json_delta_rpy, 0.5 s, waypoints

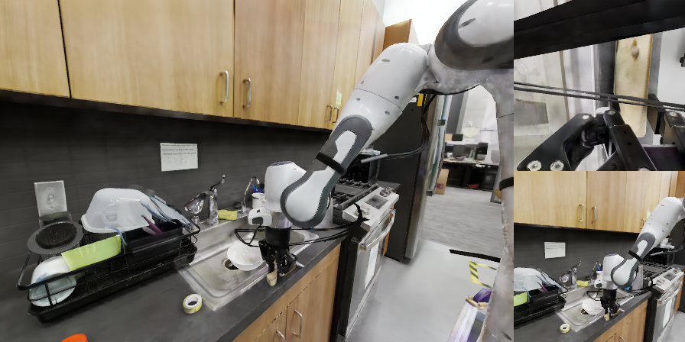R 446 173 146, 0 0 -100, -99 -11 0, 32. Camera 60 539 558, 79 -58 -17, -59 -81 3

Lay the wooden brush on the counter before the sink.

{"arm": {"position": {"x": -2.4, "y": 0.0, "z": -1.1}, "rotation": {"roll": -0.1, "pitch": -2.1, "yaw": 0.3}, "grip": 0.00}}
